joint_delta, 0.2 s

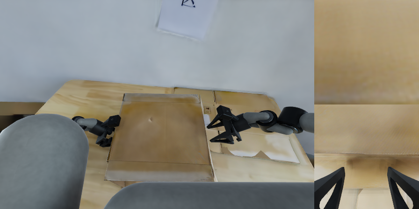R joints -39 70 -68 -100 26 -13 -45, 403 -159 116, 3 75 -66, 100 -4 0, 60. L joints 2 56 -12 -96 5 -14 -73, 425 210 35, -4 -74 -67, -100 5 0, 60. Torso joints 661. Base. Camera 66 62 632, 69 -1 -72, 0 -100 1

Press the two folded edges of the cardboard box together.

R500500500500498500500501 L501500501499501500500499 B500500500
